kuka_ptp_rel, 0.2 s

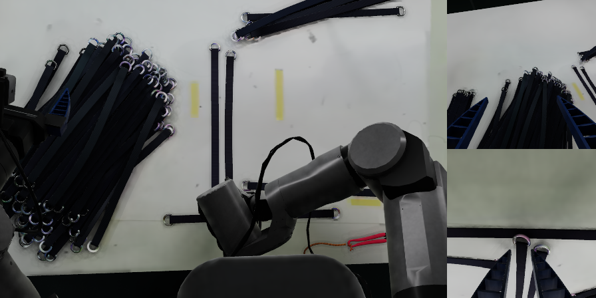R joints -74 -21 103 -103 136 -69 23, 249 -11 19, 18 -1 -98, -3 100 -1, 29. L joints -6 14 33 -126 -137 -83 -63, 431 321 250, 78 -22 -59, -25 -97 2, 102. Camera 144 8 1172, 18 -1 -98, -4 -100 0

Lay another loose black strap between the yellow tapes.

R: PTP_REL {A1 0.18, A2 -0.04, A3 -0.17, A4 0.02, A5 0.12, A6 -0.14, A7 -0.19}
R: GRIP(28.0)
